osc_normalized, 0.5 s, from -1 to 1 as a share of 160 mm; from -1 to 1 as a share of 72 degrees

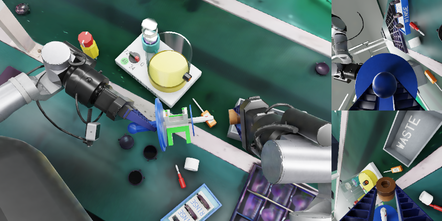R 463 -14 158, 28 47 -84, -44 -71 -54, 35. L 293 101 143, 23 -96 -13, 29 20 -94, 22. Camera 188 -68 869, 21 24 -95, 75 -66 0

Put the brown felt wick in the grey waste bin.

[0.579, -0.373, -0.313, -0.294, -0.073, -0.219, 0.52, -0.001, 0.002, 0.000, 0.000, 0.000, 0.000, 1.00]
